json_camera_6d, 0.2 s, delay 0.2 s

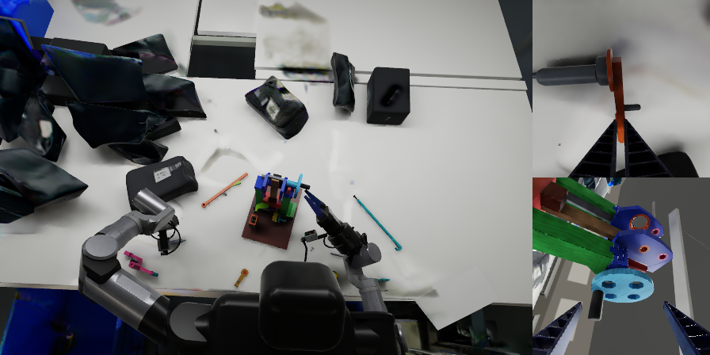R 136 60 1116, -71 -71 -2, -13 16 -98, 96. L -404 201 1293, -19 42 89, -95 14 -27, 11. Camera 1298, 2 -38 -93
{"right": {"position": [0.136, 0.060, 1.116], "rotation": [-0.695, 0.691, 0.199, -0.127, 0.155, -0.980], "gripper": 0.096}, "left": {"position": [-0.404, 0.201, 1.293], "rotation": [0.235, 0.896, -0.376, -0.953, 0.137, -0.269], "gripper": 0.011}}

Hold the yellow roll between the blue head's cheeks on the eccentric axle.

{"right": {"position": [0.145, 0.073, 1.125], "rotation": [-0.689, 0.718, 0.102, -0.078, 0.067, -0.995], "gripper": 0.097}, "left": {"position": [-0.413, 0.194, 1.272], "rotation": [0.237, 0.895, -0.378, -0.953, 0.139, -0.268], "gripper": 0.000}}
